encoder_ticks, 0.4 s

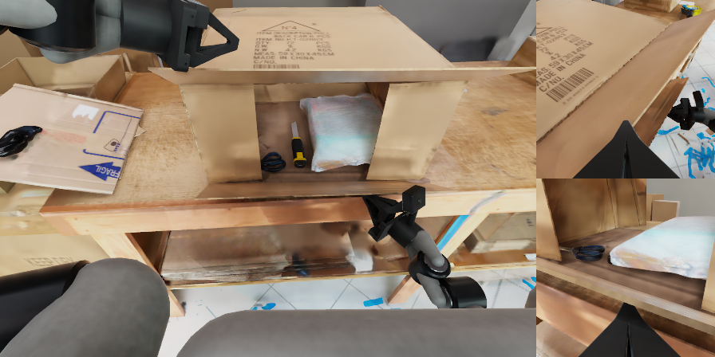R joints 37 35 7 -127 23 -10 -27, 470 -167 59, 84 53 3, 53 -85 -1, 0. L joints 26 97 85 -139 122 42 -16, 438 110 414, 55 -75 -37, -81 -59 -1, 0. Torso joints 704. Base. Camera 64 59 537, 70 1 -71, 0 -100 -1
2470,2445,2130,603,2313,1932,1740,0,2339,3149,3019,470,3435,2525,1861,0,704,0,0,2048

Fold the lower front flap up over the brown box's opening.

2396,2478,2137,535,2346,2101,1808,0,2339,3149,3019,470,3435,2525,1861,0,704,0,0,2048
